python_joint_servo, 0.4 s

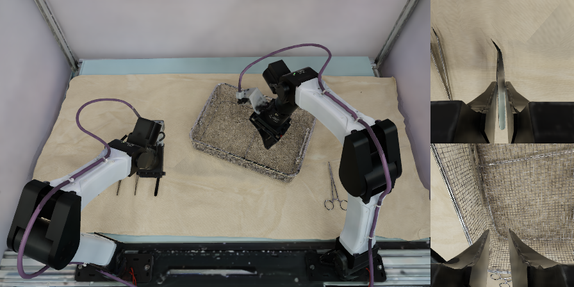R joints 24 111 95 -65 -19 -30, 329 -116 108, 1 35 -94, 83 -53 -19, 21. L joints -20 80 43 -28 -4 -16, 261 207 43, 43 -10 -90, -7 -99 8, 8. Camera -174 27 934, 52 1 -86, 0 -100 -1
right.servo_j([0.427, 1.944, 1.656, -1.130, -0.326, -0.528])
right.gripper.move(0.021)
left.servo_j([-0.353, 1.394, 0.749, -0.496, -0.063, -0.286])
left.gripper.move(0.008)

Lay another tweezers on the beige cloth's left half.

right.servo_j([0.503, 2.066, 1.810, -1.278, -0.367, -0.611])
right.gripper.move(0.020)
left.servo_j([-0.338, 1.427, 0.649, -0.311, -0.123, -0.322])
left.gripper.move(0.000)
